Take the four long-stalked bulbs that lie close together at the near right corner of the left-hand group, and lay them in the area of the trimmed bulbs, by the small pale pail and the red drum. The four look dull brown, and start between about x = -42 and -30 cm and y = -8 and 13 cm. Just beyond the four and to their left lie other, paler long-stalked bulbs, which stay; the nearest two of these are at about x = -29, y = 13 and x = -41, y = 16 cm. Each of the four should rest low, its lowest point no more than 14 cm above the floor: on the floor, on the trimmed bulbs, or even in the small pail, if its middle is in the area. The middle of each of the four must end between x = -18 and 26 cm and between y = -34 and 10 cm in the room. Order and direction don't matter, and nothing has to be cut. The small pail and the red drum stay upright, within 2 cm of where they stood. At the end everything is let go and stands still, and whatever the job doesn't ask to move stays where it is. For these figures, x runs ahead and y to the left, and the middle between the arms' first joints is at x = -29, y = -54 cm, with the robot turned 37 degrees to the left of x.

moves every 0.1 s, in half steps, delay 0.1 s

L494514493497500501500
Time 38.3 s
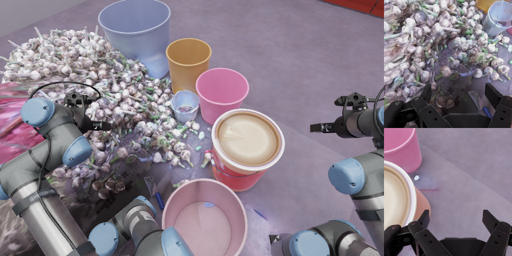C555 R620663366502587550600499499087 L400669370503589546600498498088

L491530485496502500500
L480566465486504503500
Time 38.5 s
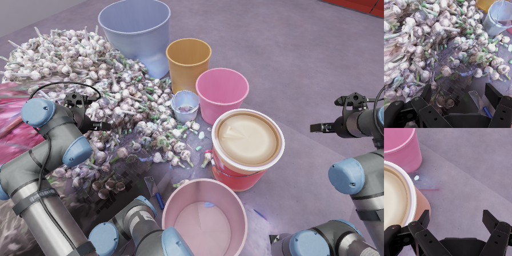C555 R620663366502587550600499499087 L399671369503589545600498498088

L472590453479508504500
L463616438467510505500
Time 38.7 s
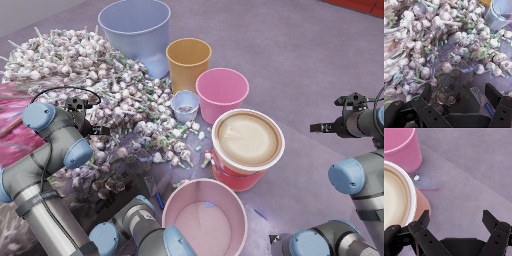C555 R620663366502587550600499499087 L397678365503592539600499496088

L461622435463512506500
L460628432458512506500
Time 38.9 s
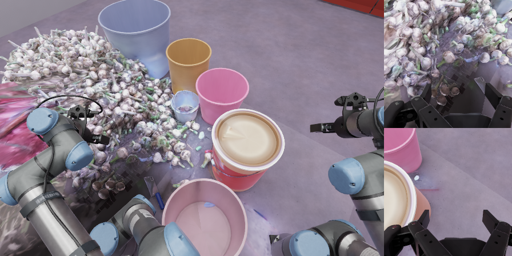C555 R620663366502587550600499499087 L394689359502596528600500493088

L459626434460514507500
L461620439465512506500
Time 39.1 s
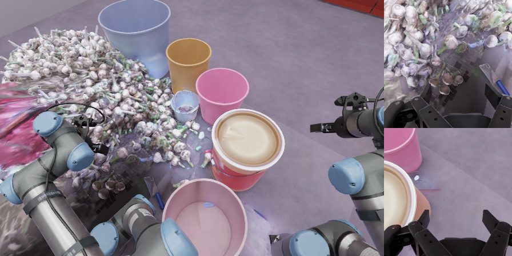C555 R620663366502587550600499499087 L390701353501599516599500489088

L464612443470512504500
L473584456480506502500
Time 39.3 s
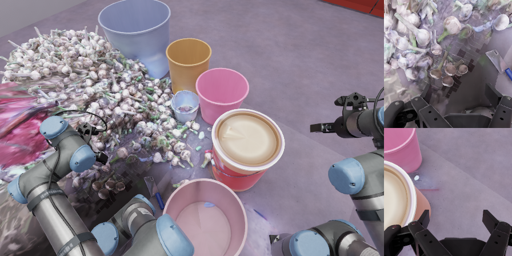C555 R620663366502587550600499499087 L386713347500600504599501484088

L480558470488504502500
L490526487
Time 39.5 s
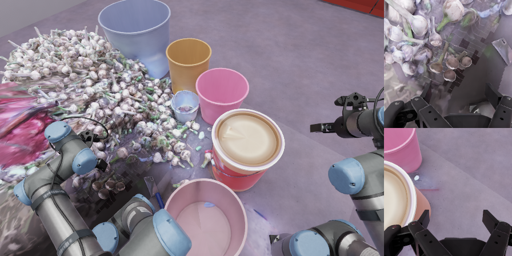C555 R620663366502587550600499499087 L385717345500600501599500484088

L496512494
hold
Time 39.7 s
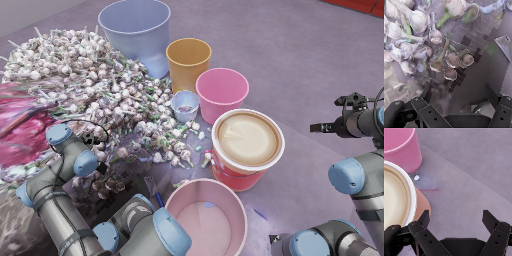C555 R620663366502587550600499499087 L385718344499600501599501483088

hold
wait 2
L494516499500510500470
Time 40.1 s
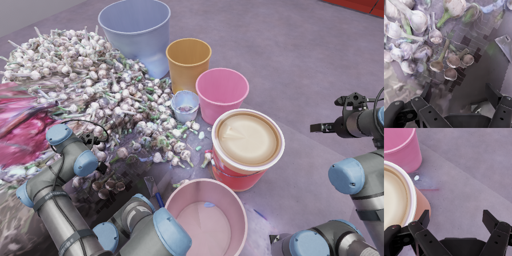C555 R620663366502587550600499499087 L385718344499600501599501483088

L485530500500522500470
L474556500500550500471
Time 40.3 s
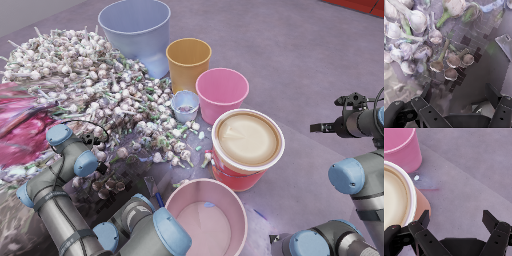C555 R620663366502587550600499499087 L384721344499600501598501478071

L468570499500572500487
L466578498500588500500
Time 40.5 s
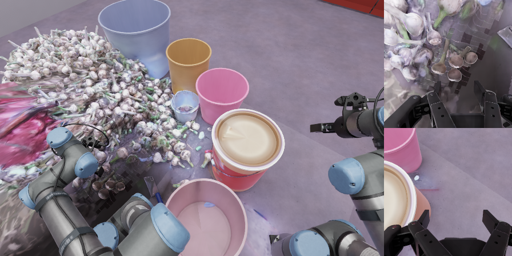C555 R620663366502587550600499499087 L381727344499600501591501458058

L466572498500590500500
L468568499500592500500
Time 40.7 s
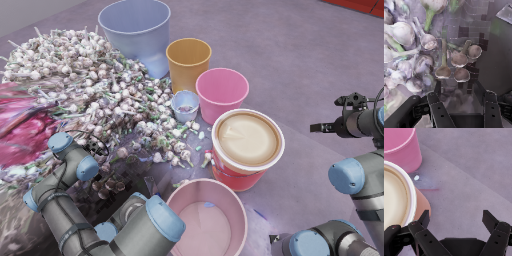C555 R620663366502587550600499499087 L377735344500600501570501429058

L468568499500592500500
L467574501500590500500
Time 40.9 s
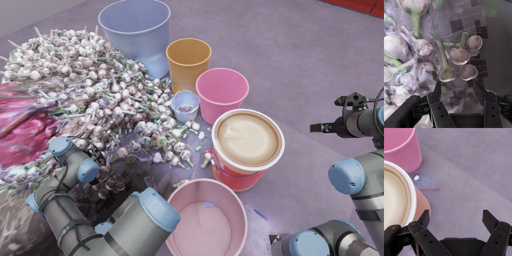C555 R620663366502587550600499499087 L374741344500600501547501412058

L465580500500588500500
L470568498498566499500
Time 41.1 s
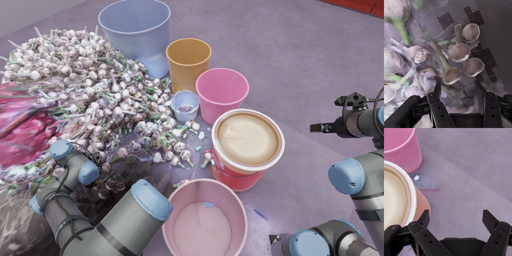C555 R620663366502587550600499499087 L371748344500600501522501402058

L477552499500546500500
L487526499500518500500
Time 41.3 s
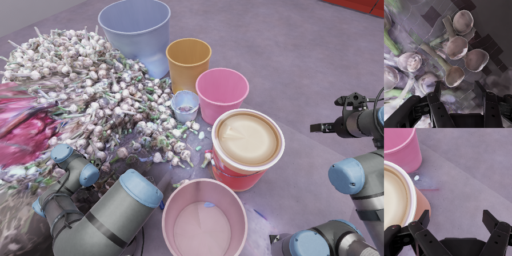C555 R620663366502587550600499499087 L369751343500600500512500401058

L494512499500508500500
hold
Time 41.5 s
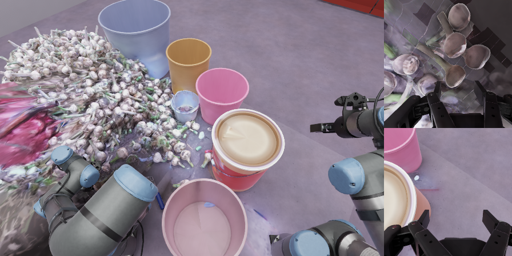C555 R620663366502587550600499499087 L369753343500600501508501400058

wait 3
L499516502500504500500
L497532501500508500500
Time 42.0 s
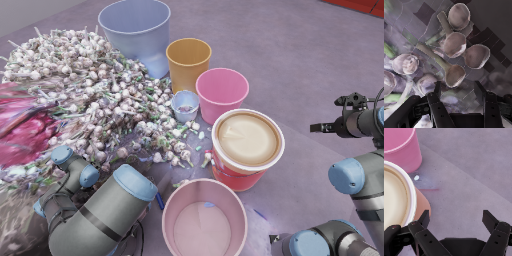C555 R620663366502587550600499499087 L368753343500600501508501400058

L498544499500508500500
L498540499
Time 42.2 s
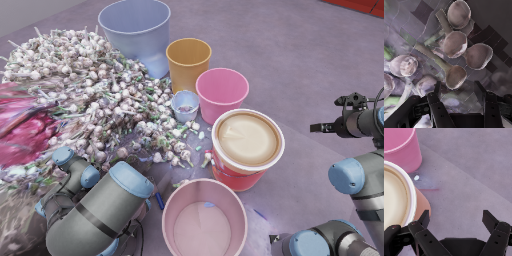C555 R620663366502587550600499499087 L368757343500600501505501400058

L500538500
L500538500
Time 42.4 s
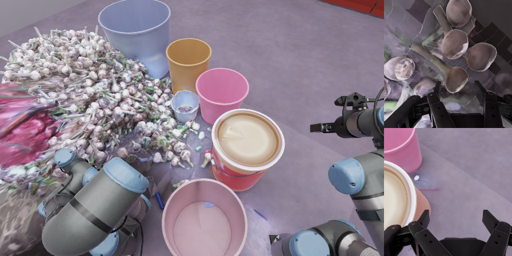C555 R620663366502587550600499499087 L368761344500600501505501400058

L501536498
L501534498
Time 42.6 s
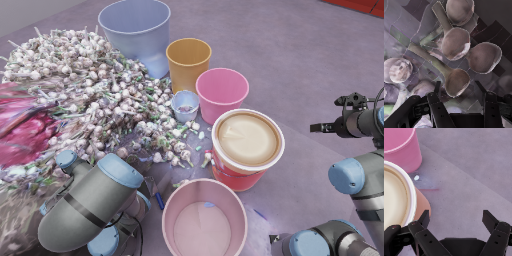C555 R620663366502587550600499499087 L368764343500600501505501400058

L501520498
L500510500
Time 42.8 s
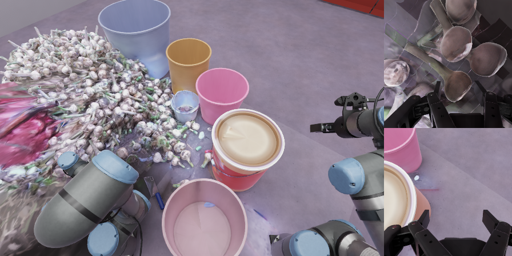C555 R620663366502587550600499499087 L368767343500600500505500400058

hold
hold
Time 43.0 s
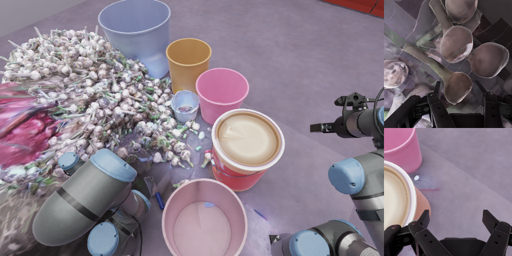C555 R620663366502587550600499499087 L368767343500600500505500400058

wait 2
L500500500500502500494
L500498500500502500494
L500496500500500500488
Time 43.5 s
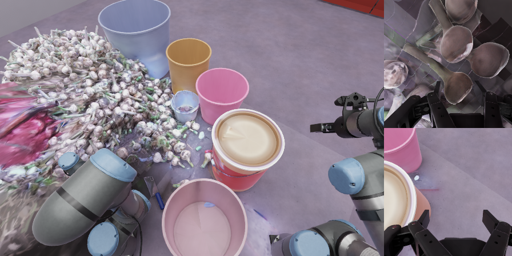C555 R620663366502587550600499499087 L368767343500600500504500400052

L500496500500500500494
L500494500500500500486
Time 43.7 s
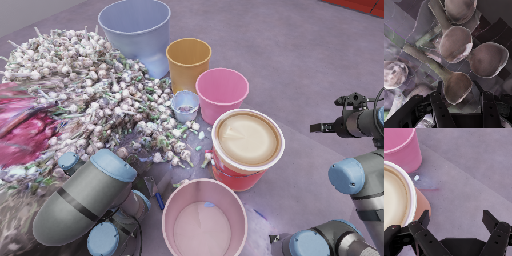C555 R620663366502587550600499499087 L368766343500600500504500400046

L500494500500500500492
L500488500500500500460
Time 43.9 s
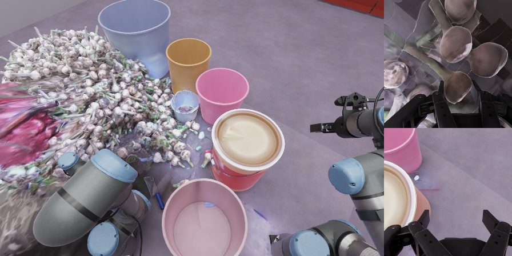C555 R620663366502587550600499499087 L368766343500600500504500400043

L500486500500500500460
L500472500500500500460
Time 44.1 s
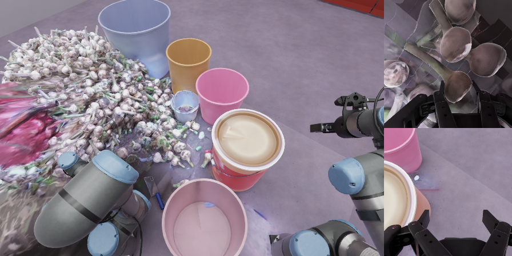C555 R620663366502587550600499499087 L368765343500600500504500400043

L500462500500500500460
L504434502
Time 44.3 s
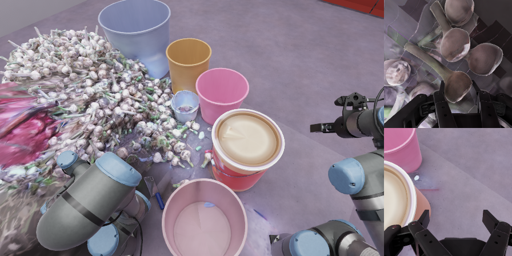C555 R620663366502587550600499499087 L368760343501600500504500400043

L510418502
L515422505
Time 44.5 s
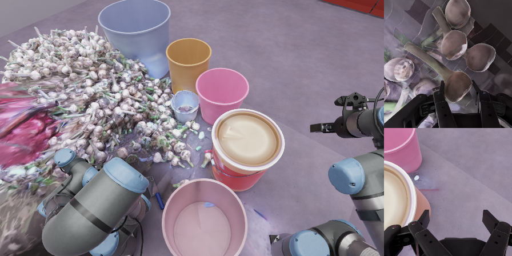C555 R620663366502587550600499499087 L369755343501600500504500400043

L516444503
L513474501
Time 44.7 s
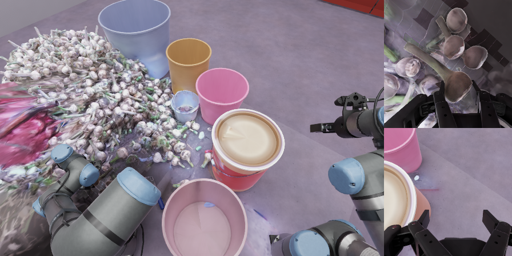C555 R620663366502587550600499499087 L371749344501600500504500400043

L504488500
hold
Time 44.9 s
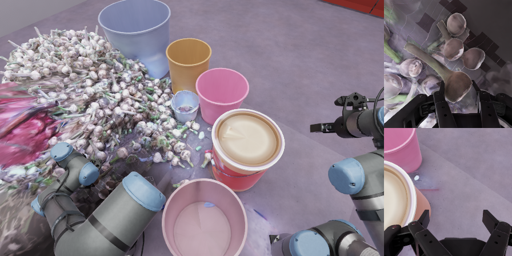C555 R620663366502587550600499499087 L371748344500600500504500400043

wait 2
L521500502
L541500505500504500490
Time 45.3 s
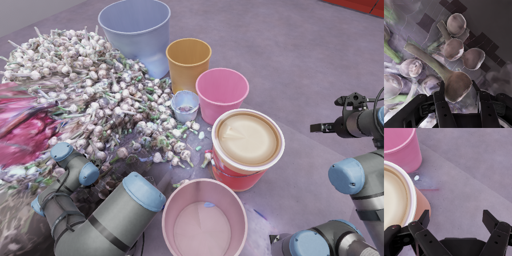C555 R620663366502587550600499499087 L373748344500600500504500400043

L592500509500508500490
L625498513500512500490
